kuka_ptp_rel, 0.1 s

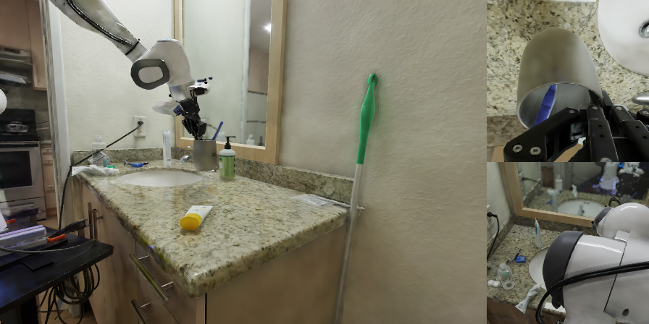R joints -57 4 21 -130 24 154 -32, 506 -348 163, 41 -6 -91, 39 91 12, 7. Camera -269 -847 228, 91 38 -15, 39 -92 3

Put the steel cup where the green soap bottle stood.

PTP_REL {A1 0.23, A2 1.69, A3 -0.32, A4 0.93, A5 -0.87, A6 1.09, A7 0.99}
GRIP(0.1)
